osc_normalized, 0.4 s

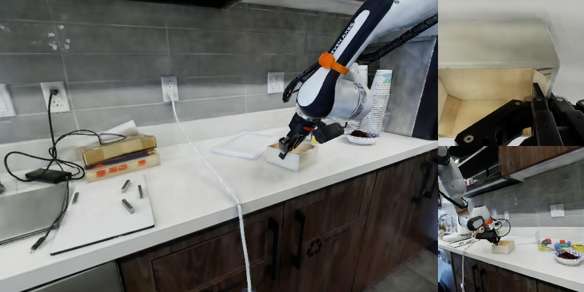R 589 101 45, 44 11 -89, -22 97 1, 5. Camera 48 620 327, 85 -42 -32, -45 -89 -3

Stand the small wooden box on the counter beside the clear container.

[0.000, 0.000, 0.000, 0.000, 0.000, 0.000, 0.41]
